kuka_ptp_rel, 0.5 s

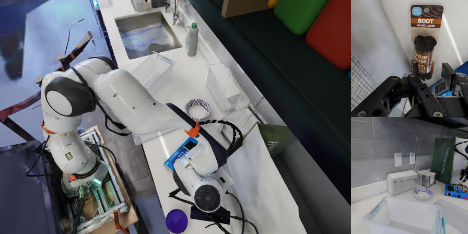R joints 7 21 -58 -123 54 126 -136, 432 -374 72, 33 20 -92, -75 65 -13, 39. Camera 183 -508 949, 28 48 -83, 86 -50 0

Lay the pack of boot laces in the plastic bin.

PTP_REL {A1 -1.80, A2 3.11, A3 3.61, A4 0.33, A5 3.93, A6 2.06, A7 -1.77}
GRIP(38.9)
